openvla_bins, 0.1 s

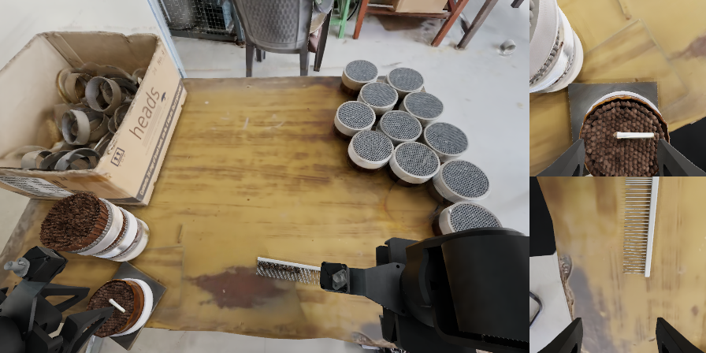R 162 157 301, 1 48 88, 15 -87 47, 49. L -241 179 316, 24 10 97, 88 40 -26, 48. Camera 443, -6 -46 -89

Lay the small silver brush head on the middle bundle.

128 128 128 128 128 128 128 122 135 121 139 131 127 141
